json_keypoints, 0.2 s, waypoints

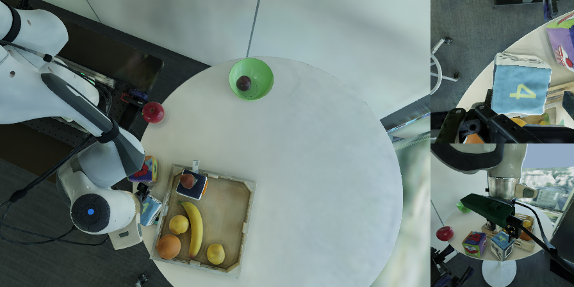R 409 -247 105, -1 3 -100, 9 100 3, 88. Camera 610 -154 977, -8 19 -98, 92 40 0
{"arm": {"points": [409.6, -250.4, 224.5, 403.8, -300.8, 103.0, 413.7, -193.1, 106.1]}}

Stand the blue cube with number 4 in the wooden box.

{"arm": {"points": [413.2, -253.7, 223.6, 406.8, -307.2, 103.5, 418.4, -199.6, 103.7]}}
